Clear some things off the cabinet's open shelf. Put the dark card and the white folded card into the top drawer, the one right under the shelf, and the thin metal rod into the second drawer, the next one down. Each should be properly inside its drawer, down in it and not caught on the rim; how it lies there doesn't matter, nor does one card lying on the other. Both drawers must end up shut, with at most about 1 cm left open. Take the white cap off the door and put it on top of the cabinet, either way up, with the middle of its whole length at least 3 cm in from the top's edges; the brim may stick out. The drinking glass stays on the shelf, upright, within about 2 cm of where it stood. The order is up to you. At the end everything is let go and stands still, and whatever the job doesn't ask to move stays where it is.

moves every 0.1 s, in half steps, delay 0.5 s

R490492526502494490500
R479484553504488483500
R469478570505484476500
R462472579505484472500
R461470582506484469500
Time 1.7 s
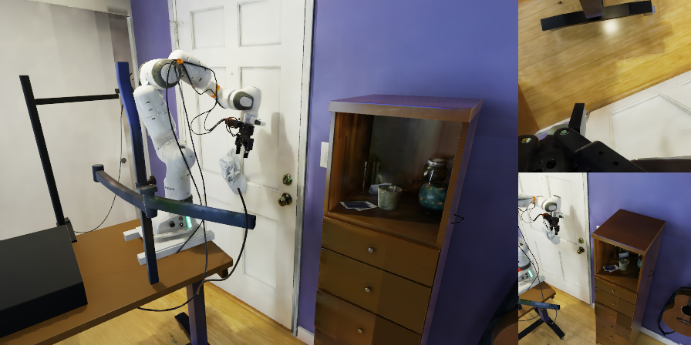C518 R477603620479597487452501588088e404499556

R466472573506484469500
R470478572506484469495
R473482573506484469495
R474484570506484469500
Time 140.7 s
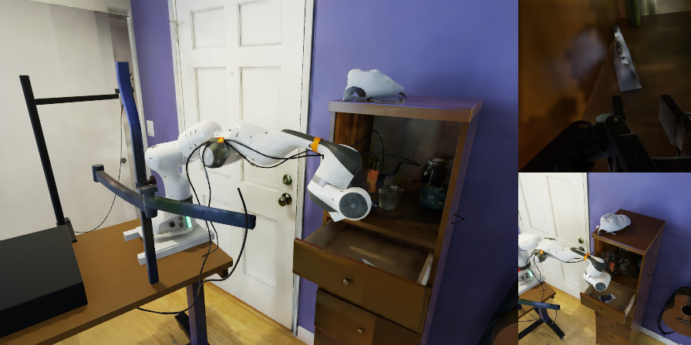C518 R592607502536531588589519457033e473562510

R518506547500492500500
R522508551502490499500
R522510551502490499500
R522510545502490499500
R517510539500492500500
R514510533e511518510
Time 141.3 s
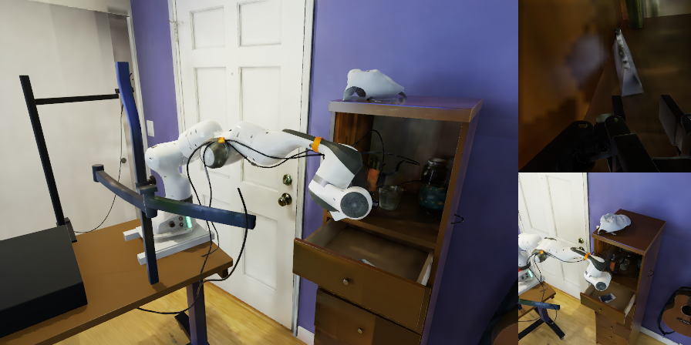C518 R593606505534531589589519459033e474563511

R512508528
R511508526
R510508522
R511508519
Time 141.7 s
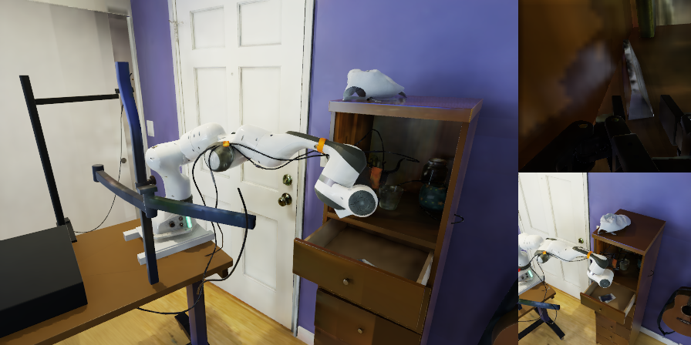C518 R596607514529529591591519464033e476566513

R508510514496502500467
R508510508496502500467
R505508502496504500470
R506508499496504500481
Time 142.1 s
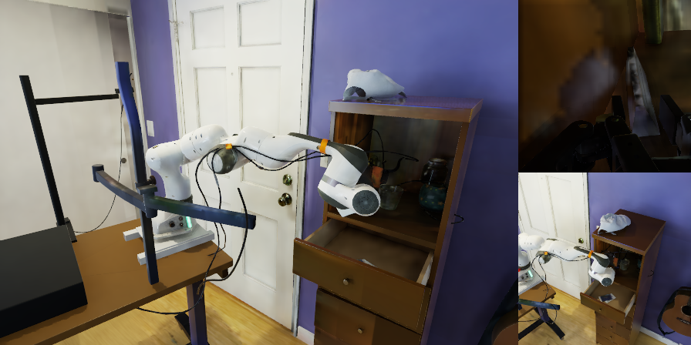C518 R597607518527528592592519466033e478568514

R506508498496504500488
R504508498496504500490
R502508499497502499492
R499506503497500499492
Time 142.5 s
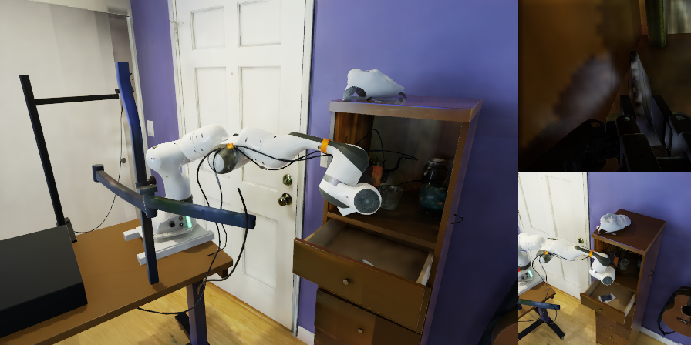C518 R598607520527528592592519467013e478568515

R496506502497500499492
R496506502
R496504502
R496502502
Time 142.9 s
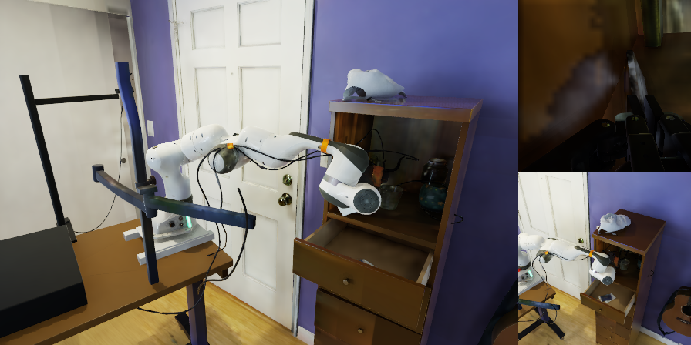C518 R599608519528529591592519465008e478567515

hold
R496494491
R495486483
R489482465500502500493
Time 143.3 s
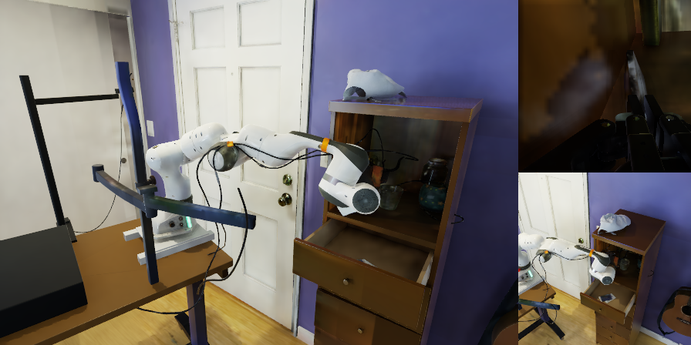C518 R599608520529530591592518465008e478566515

R485478450497506499493
R481478441497506499493
R480478443497506497493
R482482453497506497493
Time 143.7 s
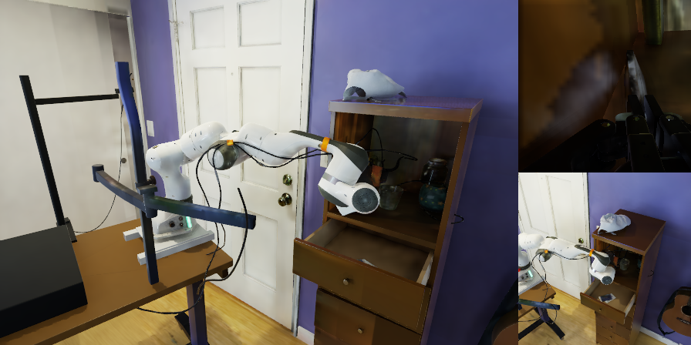C518 R598608520529530591592518465008e477564515

R485490471
R489494479
R492496482
R493496479498502501493
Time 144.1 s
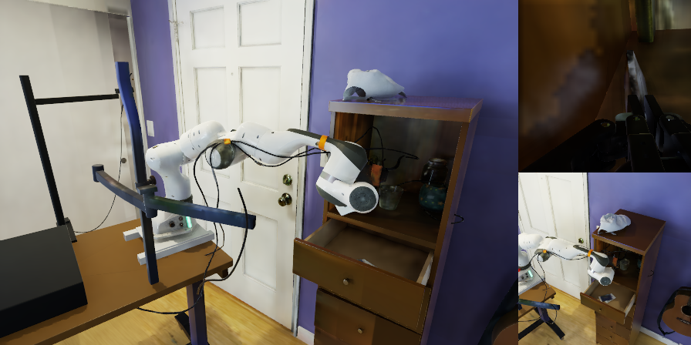C518 R597605512532531589591517462008e476563513

R492496477497504499493
R491494473
R491492473
R493492479
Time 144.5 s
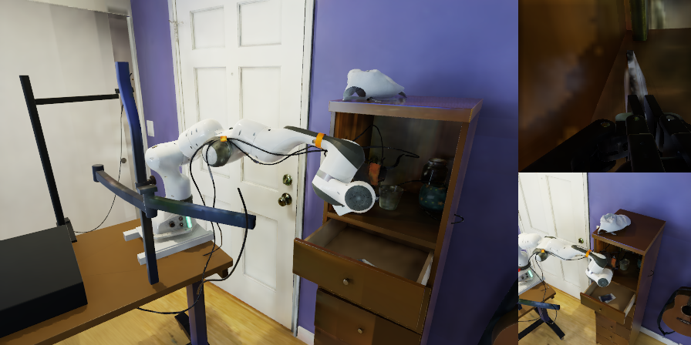C518 R595604509534531589590515460008e474561512

R494496485
R496498491
R498498494
R498498494
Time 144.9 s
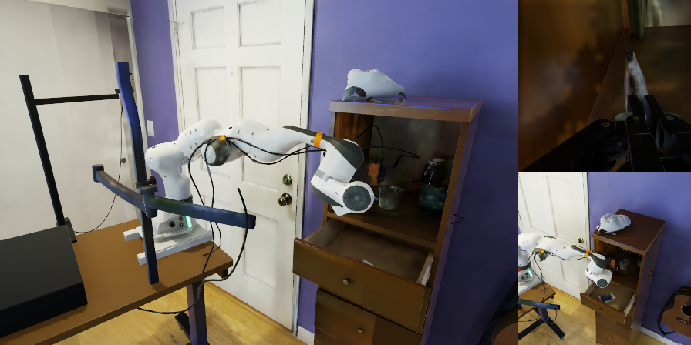C518 R594604506535532588590515459008e474560511

R498498494
R498498496
R499496498
R498494501
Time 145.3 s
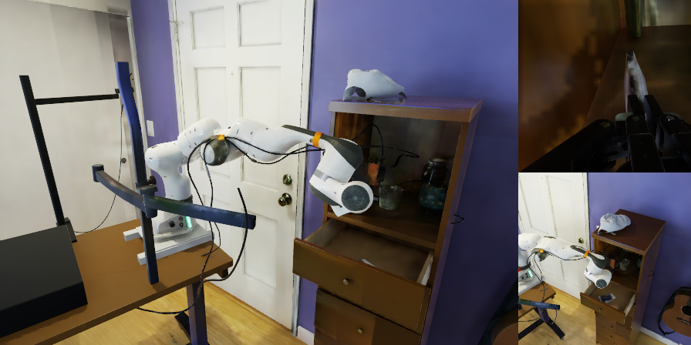C518 R594603505536532588590515458008e473560511

R499494503
R502494504
R502496504
hold
hold
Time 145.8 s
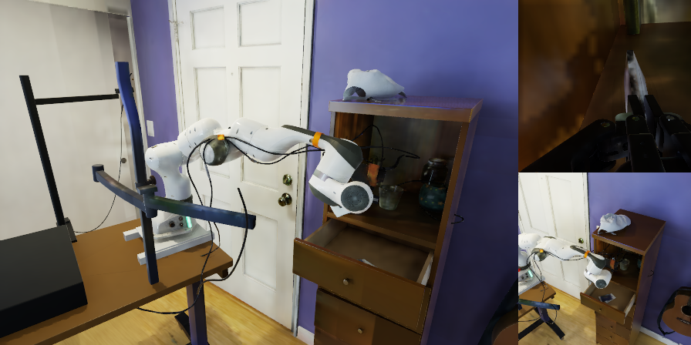C518 R593604504536533587589515458008e473560511

hold
hold
hold
R492496471497508499493
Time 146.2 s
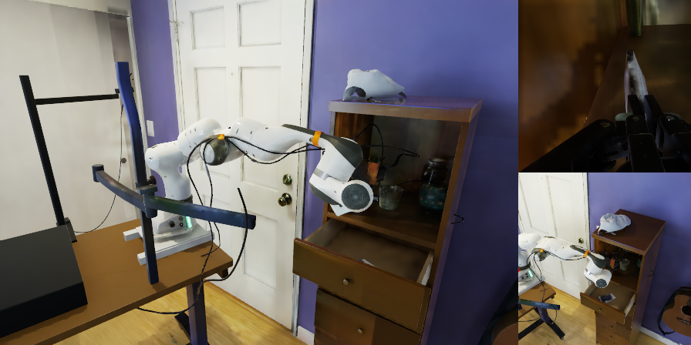C518 R593603504535533588590514458008e473560511

R482488443494516501493
R479486437491518499493
R474480424489524500493
R469478422487528501493
R471482432488526503493
R464484431488528503493
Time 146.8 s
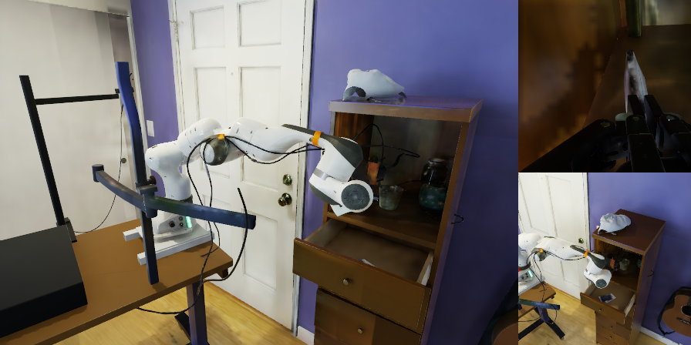C518 R593603502537533587589514457008e472559511

R461488430489530505493
R460494432491530504493
R457496429492534506493
R453500427490536507493
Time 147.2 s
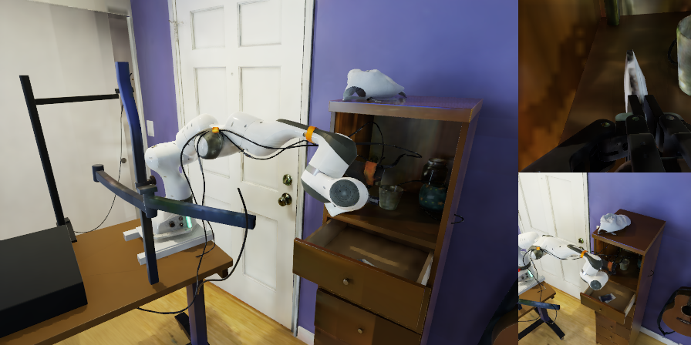C518 R590600489546538580584512447008e469553509

R452502429491536508493
R450502430491536508493
R450502430491538510493
R453502435493538509493
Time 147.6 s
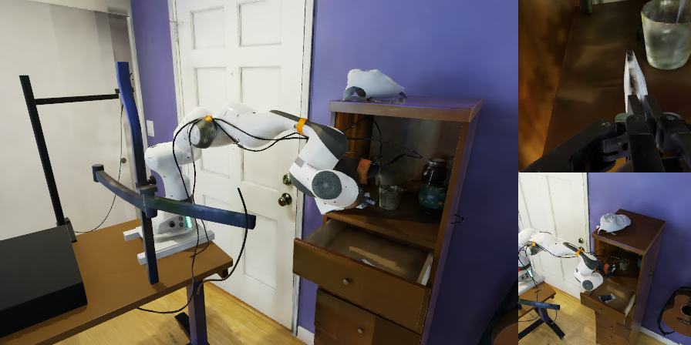C518 R585598477555543571575511435008e464544510

R459522439490542513493
R463542444490546517493
R472540471491534515493
R485558496492530517493
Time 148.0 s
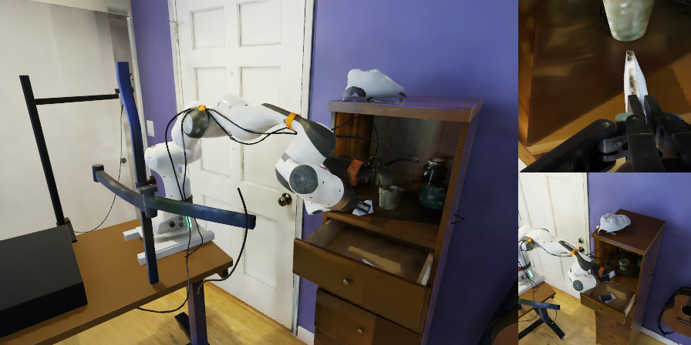C518 R580599463565549558563510423008e460537511

R498574510490530517493
R503578516490528517493
R504588524488526518493
R502590525488526518493
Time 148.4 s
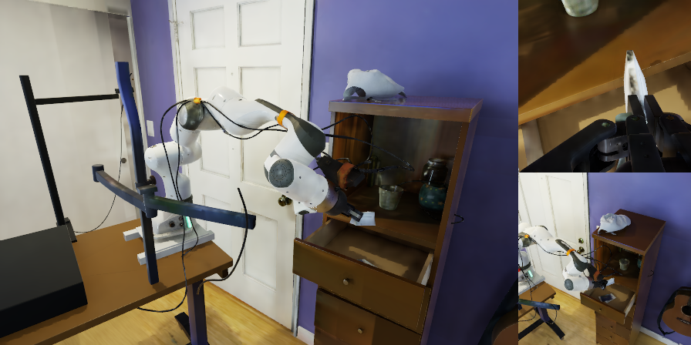C518 R575602450572555542546508412008e458532514

R499578522489522516493
R495570519492516512493
R493564514495512509493
R490562507496508506493
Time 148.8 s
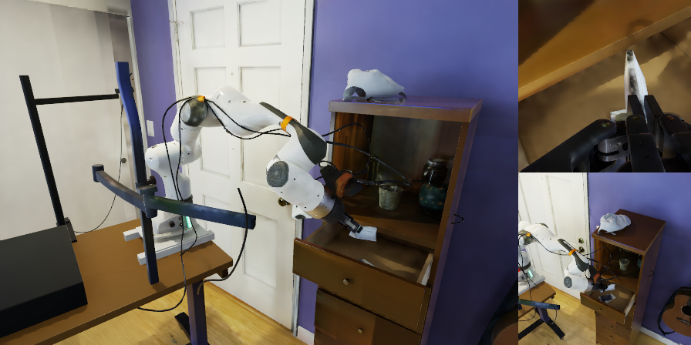C518 R577613450572562530534506406008e459530517

R491564504498506505493
R493550505497502503529
R496534506496500502529
R499518507496500500528
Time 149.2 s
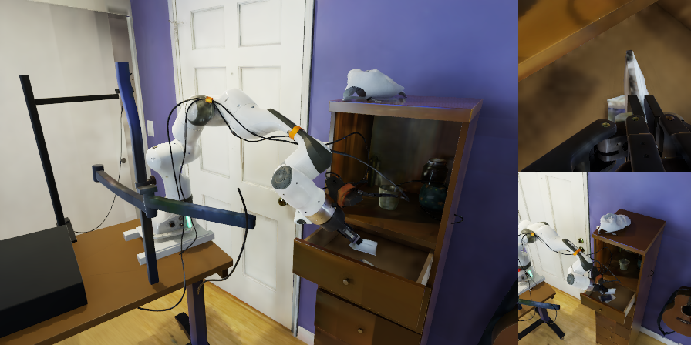C518 R578623452571568522526504403008e462531520

R501510506496500500517
R501508506496500500507
R501508506
R499508507
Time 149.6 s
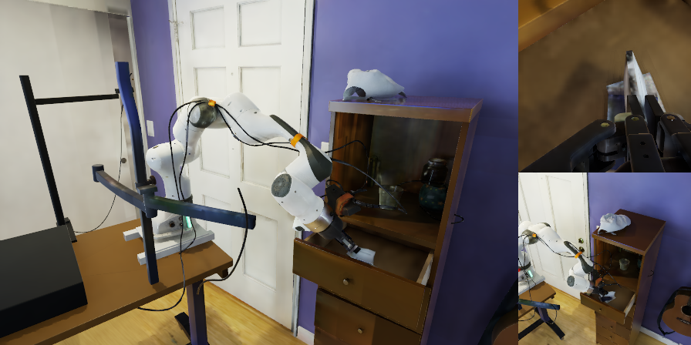C518 R577630452570569521524505403019e464532520

R499508509
R497504508
R498500505
R496498502
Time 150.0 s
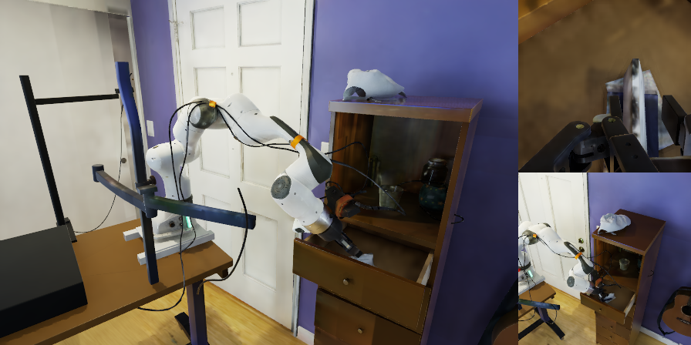C518 R577630451570569520523504403036e464533520

R496496500
R486470497
R476446495
R463404494
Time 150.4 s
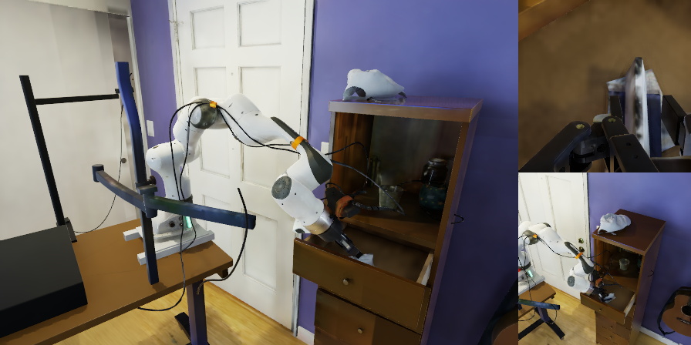C518 R577632452570569519524503403036e464533520

R450374495
R455400502
R463436510504498505500
R474478516507498506500
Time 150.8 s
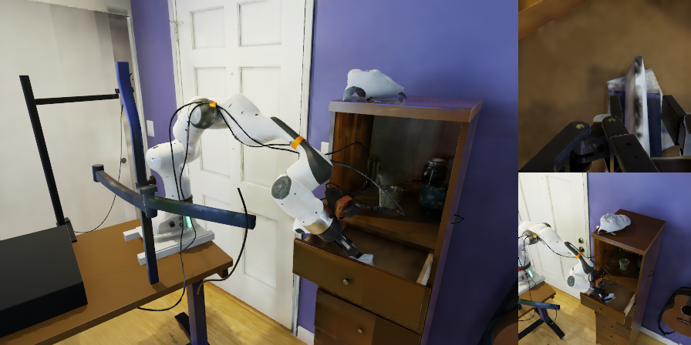C518 R577630451570569519523503403036e463531521

R481504517508498508500
R487512514508498508500
R490508511506498508500
R493502505505498507500
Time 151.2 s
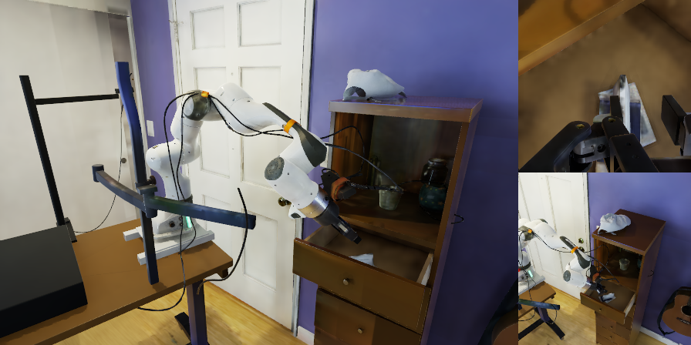C518 R573614449572567516523499403036e458525523

R496498502
R502494499
R504492498
R506494498
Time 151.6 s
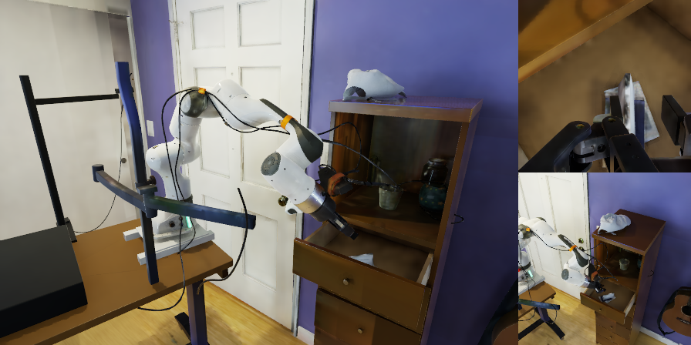C518 R571615451571568518523502403036e457523524

R506496498
R503500497
hold
hold
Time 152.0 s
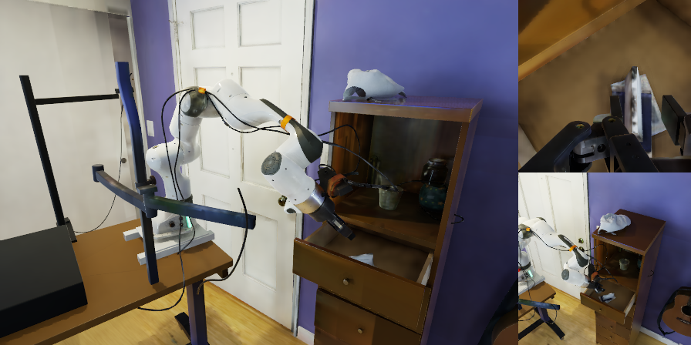C518 R570615451569569520523504403036e457523524

hold
hold
hold
R486496478485494496500
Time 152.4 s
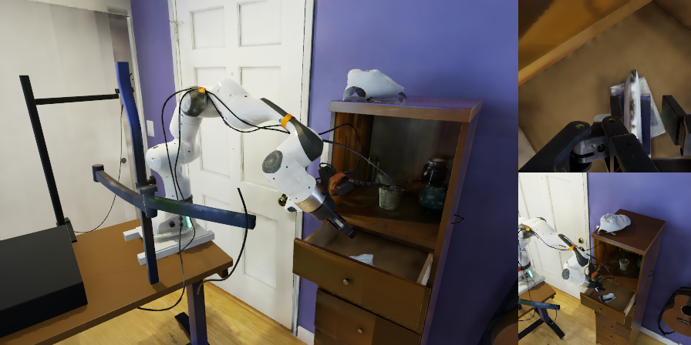C518 R571614451569569519524504403036e457523524

R471488458471486493500
R457480440458480490492
R448474431452478486492
R446470430450478485490
R445468432450478485500
R445468439450478485492
R445470443450480485500
R446476445449480483493
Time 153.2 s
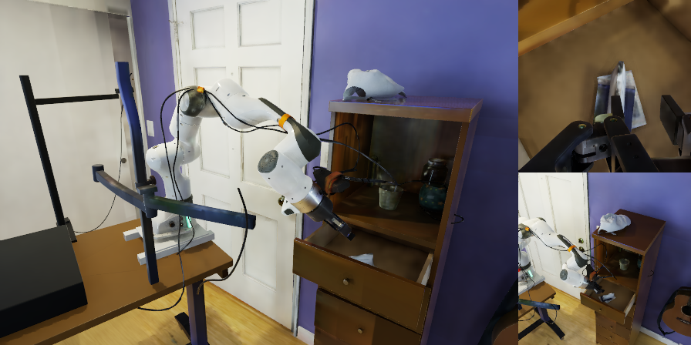C518 R566613444570570515532489406028e455522523

R446480445447480484500
R452508449449478483494
R458532453450478485500
R470562461454480485500
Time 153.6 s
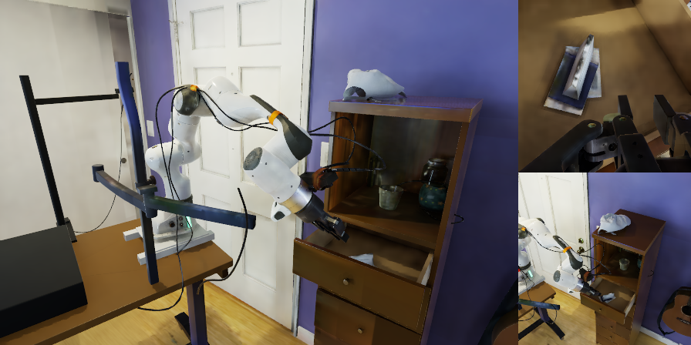C518 R559608433573568508542465416020e452521521

R483586466457482486500
R491594469462486488500
R515590494466484491500
R536580513470482491500
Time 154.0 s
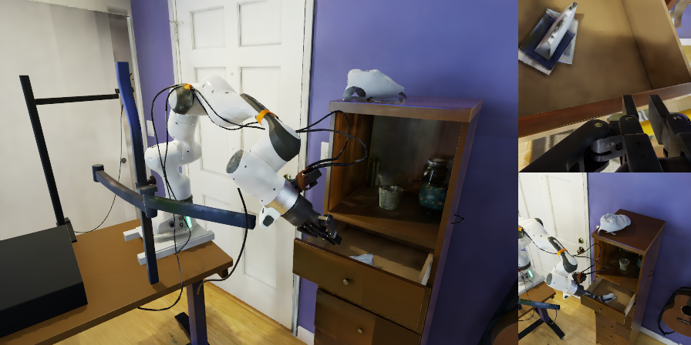C518 R552607424578563502547443433014e450521519

R554550535477486492500
R563526549484492494500
R564508557493496494500
R570500572499494492500
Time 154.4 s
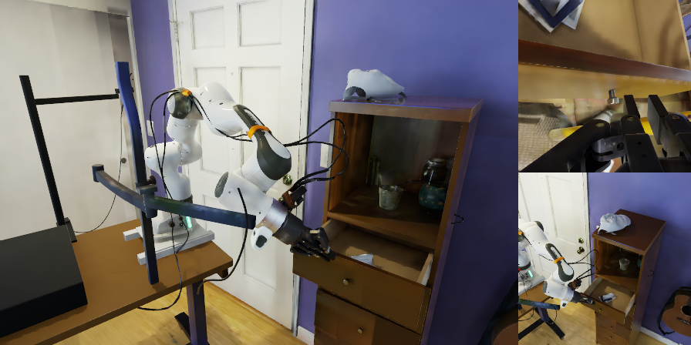C518 R549619421581558500550430449014e450525515

R572502582503490492500
R555502566501494493500
R553504568503492492500
R555504572503492492500
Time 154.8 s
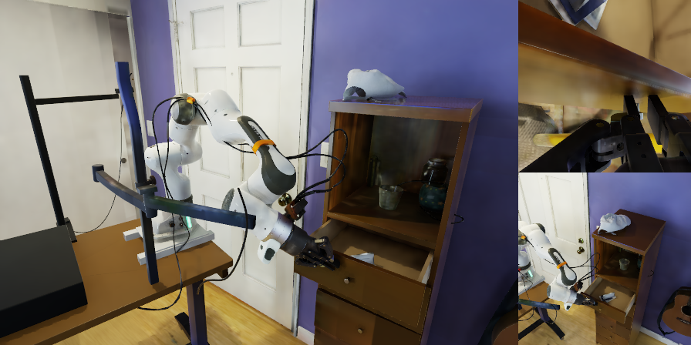C518 R556625427583556503551425458014e453528513

R561504580505488491500
R549504568505490491500
R554504575505490491500
R557504578507490491500
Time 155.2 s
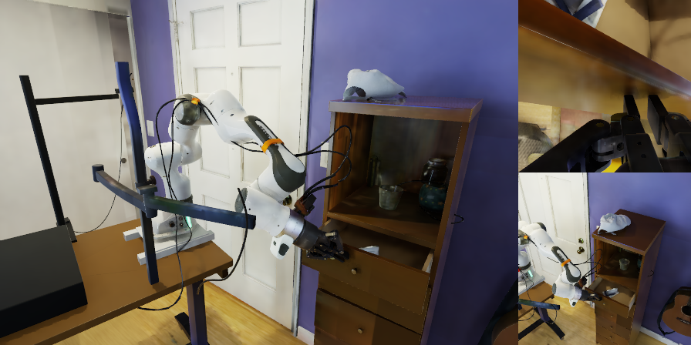C518 R565625436584553508552425459014e455528515

R559504577506490489500
R564502583506488489500
R568502588504488489500
R558502573503490492500
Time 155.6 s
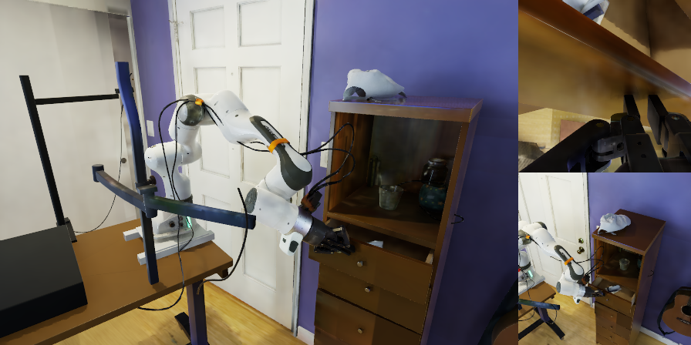C518 R572625445585551514552425459014e456528516

R551502563501494493500
R545502555499498494500
R533504536
R523504523
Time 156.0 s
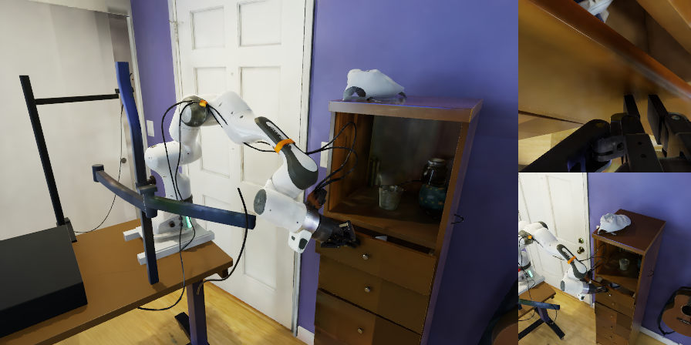C518 R579625455586548520552425458014e458529517

R503502501
R484500483
R467494469498500496518
R452488455498500496518
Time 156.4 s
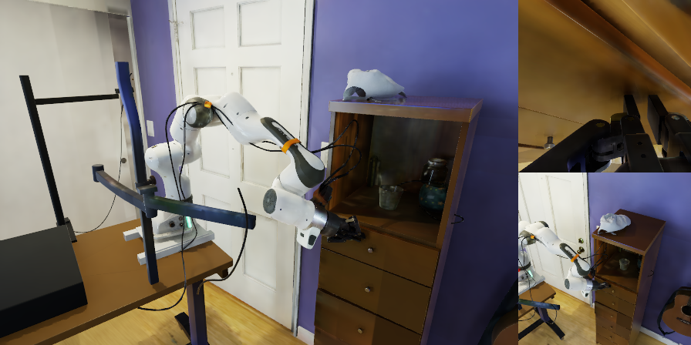C518 R584625462586546523552425459014e460530519

R455490461497500497515
R458484468497500499523
R463482481496500500518
R473484494496498500518
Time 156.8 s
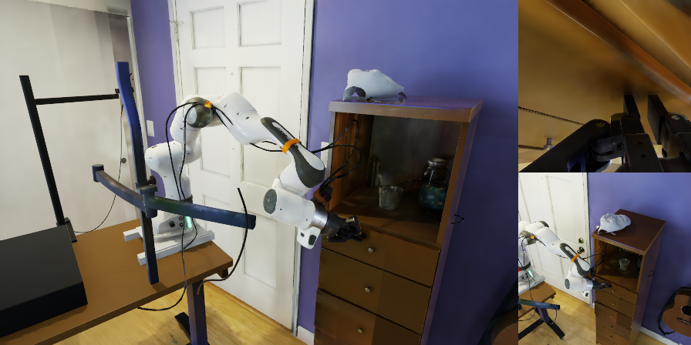C518 R584624461586546523551425458017e460530518

R472482497497498499531
R469484498498500501521
R465486495498500501518
R470490500498500501511
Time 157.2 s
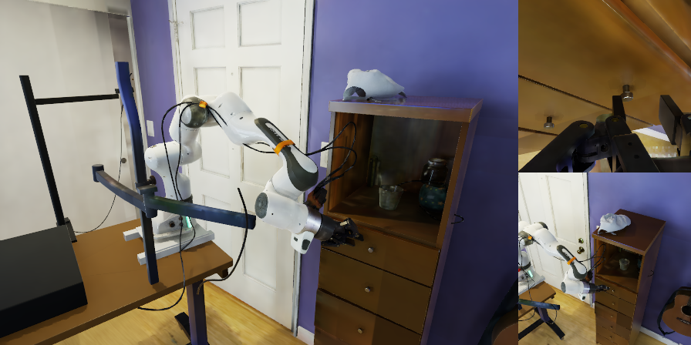C518 R578623454586545523550424458038e458529516

R468490503498500501519
R469492505499500503519
R468490503499500503516
R468488501499500503505
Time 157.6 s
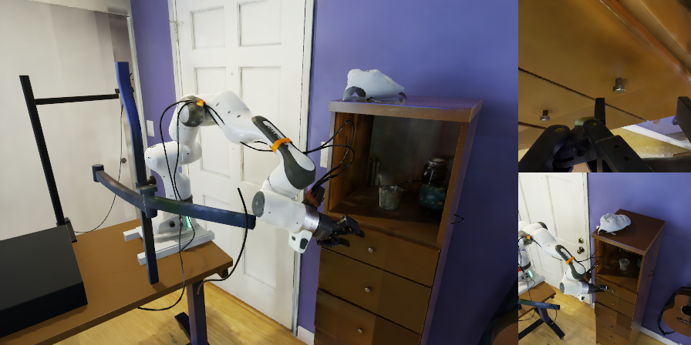C518 R576621453587544523550424459068e456529516

R468490503
R472492506
R478496510
R481498511
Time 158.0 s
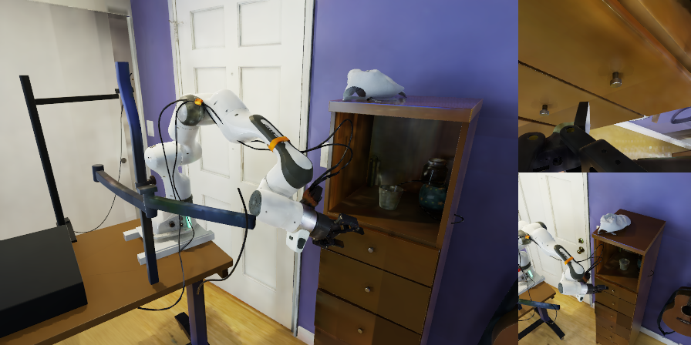C518 R574620451586545523550424460088e455528516

R483498512
R484498509
R489496505
R493498503
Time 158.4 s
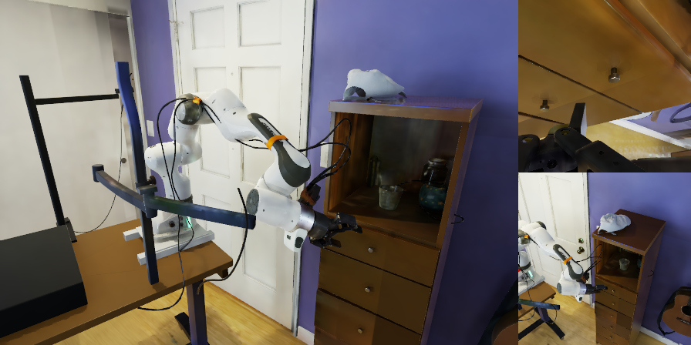C518 R573619450586545523550423460087e455527516

hold
hold
R504502498
R506502498
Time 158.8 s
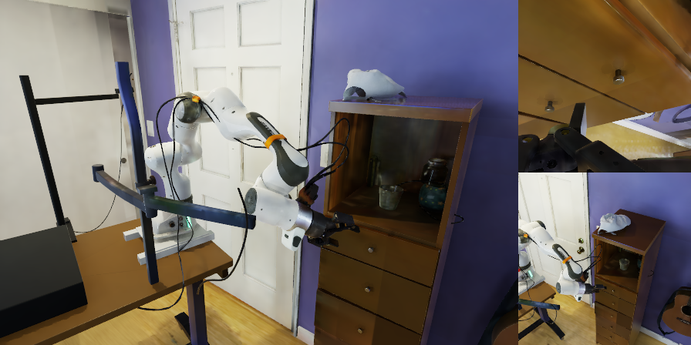C518 R571618452586545523551424459087e454526517

R506502498
R505502496
R505502496
R504502494
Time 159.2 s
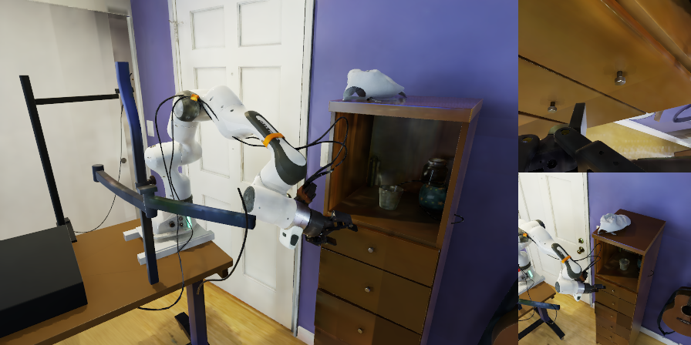C518 R570618452586545523551424459087e453525517

R502502495
R502502495
R503502497
R503502497
R503502497
R503502497
R503502497
